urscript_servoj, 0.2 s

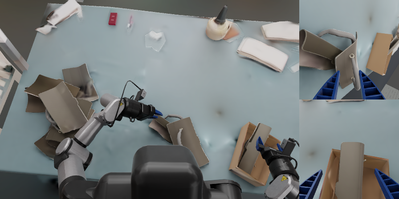R joints 19 -18 -58 -117 117 -68 68, 265 -564 204, 78 -19 -60, -33 -93 -13, 89. L joints -45 29 -31 -81 -97 -68 -124, 410 -46 168, 3 -77 -64, 5 -64 77, 32. Camera 13 16 1252, 41 -1 -91, 0 -100 1
servoj([0.3365, -0.3124, -1.0080, -2.0375, 2.0503, -1.1839, 1.1872]) # right
rq_move(34) # right
servoj([-0.7783, 0.5146, -0.5443, -1.4215, -1.7016, -1.1866, -2.1585]) # left
rq_move(174) # left

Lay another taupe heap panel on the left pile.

rq_move(32) # right
servoj([-0.9177, 0.4578, -0.7378, -1.4869, -1.8060, -1.2130, -2.2980]) # left
rq_move(175) # left
